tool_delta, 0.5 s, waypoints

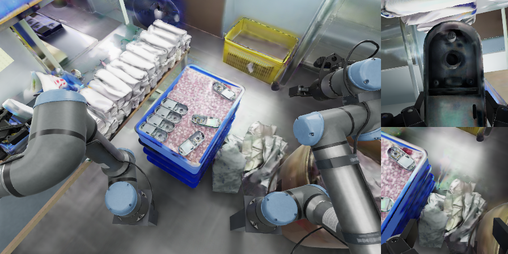R 437 622 489, 3 88 48, 100 1 -7, 87. L -559 611 394, 60 11 79, -78 -15 61, 66. Camera 1046, 1 87 49, 100 -1 0

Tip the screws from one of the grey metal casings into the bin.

L472436659560504571470
